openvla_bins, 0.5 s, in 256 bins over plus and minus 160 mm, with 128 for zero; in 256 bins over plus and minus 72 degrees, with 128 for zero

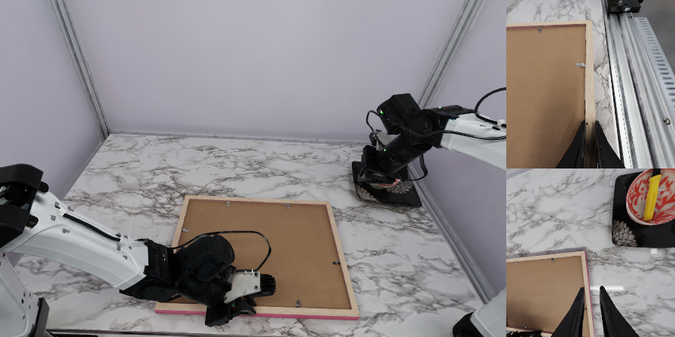R 285 24 713, -19 43 88, 96 26 8, 21. L -7 293 591, 68 55 48, -1 66 -75, 14. Camera 640, 4 -76 -65

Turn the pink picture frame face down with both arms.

91 143 148 118 127 122 54 130 122 124 129 129 128 81
